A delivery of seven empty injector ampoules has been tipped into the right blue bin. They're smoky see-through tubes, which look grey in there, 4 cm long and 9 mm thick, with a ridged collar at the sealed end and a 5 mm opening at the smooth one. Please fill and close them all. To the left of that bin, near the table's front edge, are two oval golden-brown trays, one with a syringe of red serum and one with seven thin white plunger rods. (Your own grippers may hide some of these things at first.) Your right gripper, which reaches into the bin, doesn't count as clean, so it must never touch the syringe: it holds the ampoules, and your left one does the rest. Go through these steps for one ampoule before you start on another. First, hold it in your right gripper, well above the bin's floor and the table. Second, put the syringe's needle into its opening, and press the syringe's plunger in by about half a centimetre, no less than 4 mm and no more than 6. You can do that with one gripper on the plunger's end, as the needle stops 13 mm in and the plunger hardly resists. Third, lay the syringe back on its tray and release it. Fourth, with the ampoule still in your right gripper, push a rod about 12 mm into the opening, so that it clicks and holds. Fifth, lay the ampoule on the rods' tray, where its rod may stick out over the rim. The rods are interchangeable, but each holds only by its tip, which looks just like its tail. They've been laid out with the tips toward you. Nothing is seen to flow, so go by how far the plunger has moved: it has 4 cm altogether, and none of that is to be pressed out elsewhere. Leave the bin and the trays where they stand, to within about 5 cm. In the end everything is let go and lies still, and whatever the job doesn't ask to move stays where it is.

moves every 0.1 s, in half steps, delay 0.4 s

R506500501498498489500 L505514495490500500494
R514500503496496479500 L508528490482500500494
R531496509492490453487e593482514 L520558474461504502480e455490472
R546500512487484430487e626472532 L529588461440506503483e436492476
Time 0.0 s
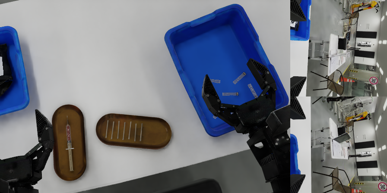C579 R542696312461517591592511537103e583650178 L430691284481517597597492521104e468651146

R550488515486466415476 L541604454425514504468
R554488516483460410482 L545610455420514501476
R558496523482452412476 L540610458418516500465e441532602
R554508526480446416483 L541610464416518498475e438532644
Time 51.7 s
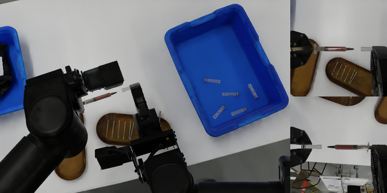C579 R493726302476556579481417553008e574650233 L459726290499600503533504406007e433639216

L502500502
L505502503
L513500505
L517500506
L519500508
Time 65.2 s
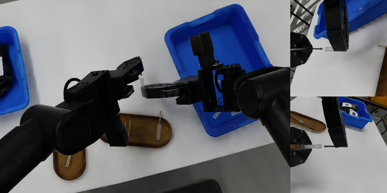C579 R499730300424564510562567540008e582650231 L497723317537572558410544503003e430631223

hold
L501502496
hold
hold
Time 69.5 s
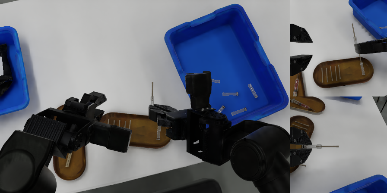C579 R507737284464587534593534511008e578655205 L470720285518593532496533406025e418640196

R492526500e514498538 L452554440470400497500
R493518494e524498532 L451584442471400500500
R506514499 L463602445477416501500
R503510497 L479610448481432502500
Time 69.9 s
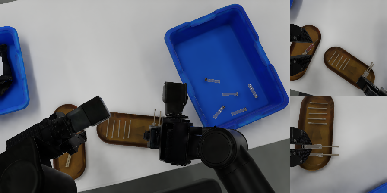C579 R505749273483598511598518495008e567656209 L459722273509598518556510418025e427646191

R499504496498500500514 L494586464488460499500
R499502494498500500508e526496522 L506560481493480496500
R499500494498500500505e531496525 L503536495498492498500
R509504498 L503522497
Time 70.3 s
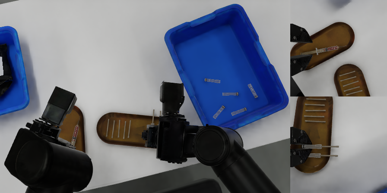C579 R504753273483598510598517495008e570655215 L446741262498600503596503471025e447654193

R505502497 L500510498
R499500494 L500508498
R499500494e521496517
Re521496517
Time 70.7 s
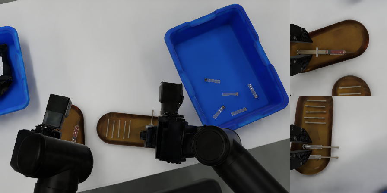C579 R504753273484598511598517495015e572655217 L447749260500600501598501478025e456655194

R508504502
hold
hold
hold
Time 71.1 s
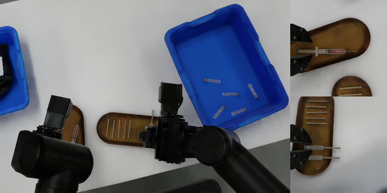C579 R504753273483598510598517495015e573655218 L448750260500600501598500478025e457655194

hold
hold
hold
hold
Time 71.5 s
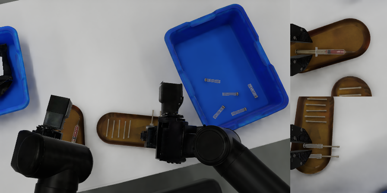C579 R504753272483598510598517495015e574654219 L447750260500600501598500479025e457655194

hold
R500484500 L500500498
R500468500 L503500497
R503428503 L507500495498498500500
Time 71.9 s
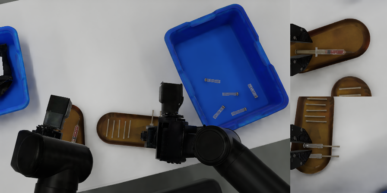C579 R504753272484598510598517495015e575654219 L447750260500600501598500479025e457655194

R514400503500498500500e546496498 L511500494
R542398522503490495500e562488518 L509502498
R574412535506484489500 L504506499
R606444556505478485500 L500510498
R629472565506474481500 L500514498
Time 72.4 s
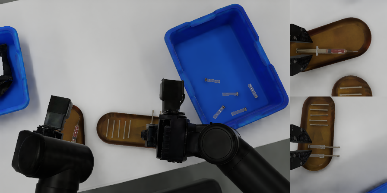C579 R505740272484598508598517494015e579654219 L449750259500600500598500480025e458655194

R646490573505474477500 L500514498
R644494570503474476500 L502514498
R644502572503476478500 L502508500e488500499
R642508570501474478500 L502506500e484500500
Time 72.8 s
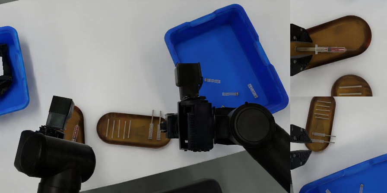C579 R524729280492599508599507510015e591649226 L449752259500600500598500480025e458655194

R644536564499474475500 L489500502
R637558565499476477500 L493498503
R610574549498480483500
R584578539497484485500
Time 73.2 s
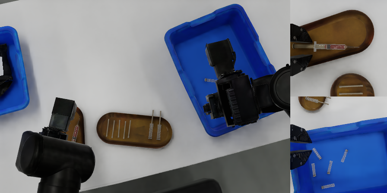C579 R548729290504600509596494527015e600642236 L450754258501600499598499480025e458655195

R544558522498490491500
R512536511
R495516505
R494506499 Le488500497
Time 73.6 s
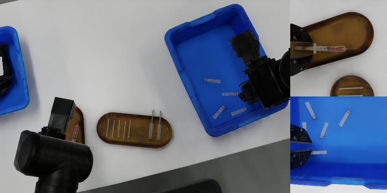C579 R576745302517598509588481543015e601635246 L449754259500600500598500480026e457655195

R494500499 Le488500497
R494500499 L494498501
R494500499
R494500499
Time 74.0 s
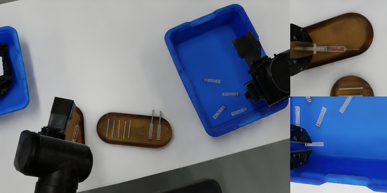C579 R578749303519598509587479544015e598635249 L450754259500600500598500480026e457655195

R496500499
hold
hold
hold
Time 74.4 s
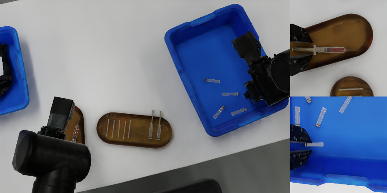C579 R577749303518598509587479544015e598635249 L449754259500600500598500480026e456655195

R498502500 L500502500
R500506500
R502512498
R505516497
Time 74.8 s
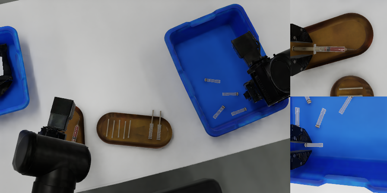C579 R577749303518598509587479545015e598635249 L449754259500600500598500480026e456655195

R502518498
R502518500
R502514502
R503508503
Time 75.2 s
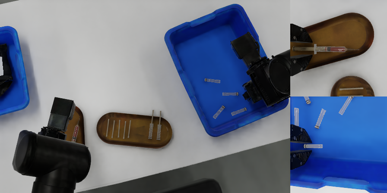C579 R577751303518598509587480545015e597635249 L449754259500600500598500480026e456655195

R503504503
R504500501 Le490500500
R504500501500500498485 L500500500500498500474e488498499
R502500500500500498485 L494498501502498502474
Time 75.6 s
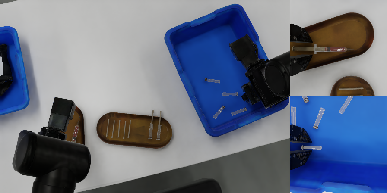C579 R577754303518598509587480545015e595636249 L449754259500600500598500480026e455655195

R502502500500500498491 L498498502502500500482
R502502498500500500492 L503502497500500500494
R502502498500500500492 L502502498500500500494
R502500498500500500492 L500500498500500500494
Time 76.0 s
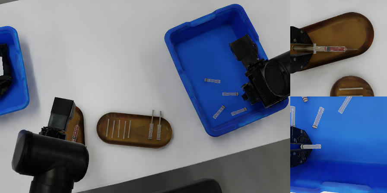C579 R577754303518598509587480545008e595636249 L449754259500600500598500481007e455655195

hold
hold
hold
hold
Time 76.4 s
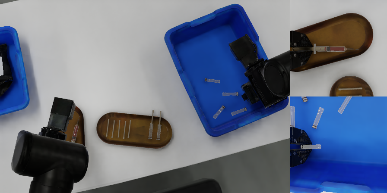C579 R577754303518598509587480545008e595636249 L449754259500600500598500480007e454655195

R502482498
R502462498
R489416504504494501492 L500498500
R478382505505488503492
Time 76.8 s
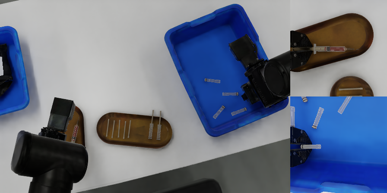C579 R577754303518598509587480545008e596636249 L449754259500600500598500480007e454655194

R435386508515466507492 L502468502504508501494
R400406507525448509492 L501438504510514502494
R356448493531430507492 L498398528515542507494
R344478491538424502492 L501376543516566512494
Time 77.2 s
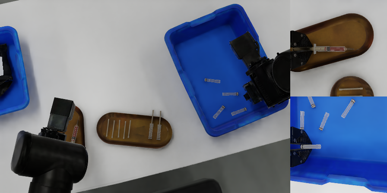C579 R574739302517598511585480548008e602634247 L449754259500600500598500480007e452655193

R325494484542422497492 L501392580511588515494
R323494488545422491492 L504424601503598513494
R317494487548426486492 L491454617497590512494
R320492491551430482492 L487474618494578511494
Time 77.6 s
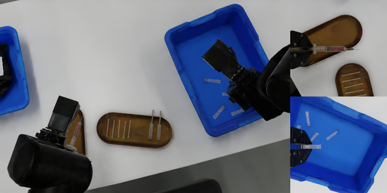C579 R551727304504593538558467574008e605632247 L451736263499600508589505455007e442652193

R328494491552438479492 L495486589492552507494e503460579
R341494496552446477492e366528503 L504486566495532503494e518476557
R382496495537464481492e395522493 L517494534498514502494
R424500492523480487492 L519496518
